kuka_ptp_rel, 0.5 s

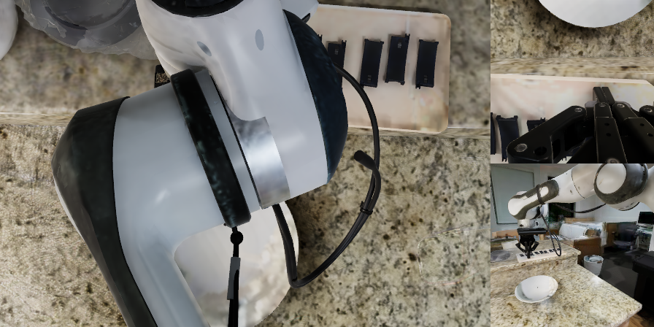R joints 14 40 9 -69 -6 111 24, 702 255 142, 0 0 -100, 1 100 0, 3. Camera 554 222 803, 12 1 -99, 3 -100 -1

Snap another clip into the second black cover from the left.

PTP_REL {A1 0.23, A2 0.19, A3 0.08, A4 3.04, A5 -0.27, A6 -3.37, A7 -0.86}
GRIP(0.7)
